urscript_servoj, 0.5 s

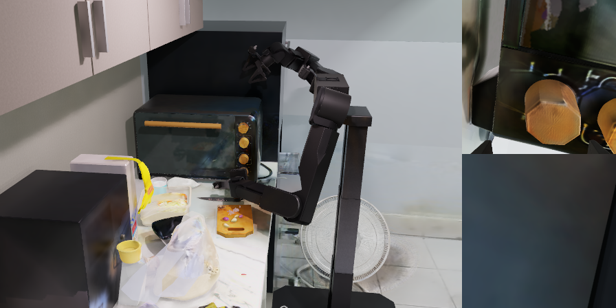R joints -106 77 75 -140 -76 -31 81, 341 -288 463, 77 2 -63, 35 -85 40, 99. L joints 16 -23 -43 90 118 10 -50, 337 -29 71, 0 -99 -14, 17 -14 97, 53. Camera 134 1776 839, 13 -93 -34, -99 -14 0
servoj([-1.8556, 1.3419, 1.3135, -2.4510, -1.3189, -0.5477, 1.4197]) # right
rq_move(2) # right
servoj([0.2821, -0.3993, -0.7566, 1.5708, 2.0553, 0.1724, -0.8699]) # left
rq_move(119) # left

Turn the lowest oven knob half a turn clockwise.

servoj([0.2699, -0.3494, -0.7246, 1.5767, 1.9968, 0.1923, -0.8822]) # left
rq_move(115) # left
